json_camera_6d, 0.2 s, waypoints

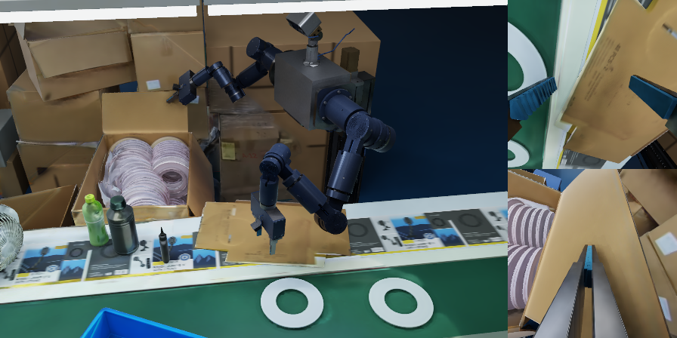R -404 -328 2297, -77 44 46, -9 -79 61, 0. L 40 245 1613, -3 82 58, -43 -53 73, 91. Base. Camera 1201, 0 -83 -56
{"right": {"position": [-0.404, -0.328, 2.297], "rotation": [-0.628, -0.430, -0.649, -0.091, -0.788, 0.609], "gripper": 0.000}, "left": {"position": [0.040, 0.245, 1.613], "rotation": [-0.900, 0.229, -0.370, -0.434, -0.529, 0.729], "gripper": 0.091}, "base": [0.000, 0.000, 0.000]}

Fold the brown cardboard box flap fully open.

{"right": {"position": [-0.403, -0.320, 2.322], "rotation": [-0.628, -0.418, -0.657, -0.088, -0.800, 0.594], "gripper": 0.000}, "left": {"position": [0.040, 0.245, 1.613], "rotation": [-0.900, 0.229, -0.370, -0.434, -0.529, 0.729], "gripper": 0.091}, "base": [0.000, 0.000, 0.000]}
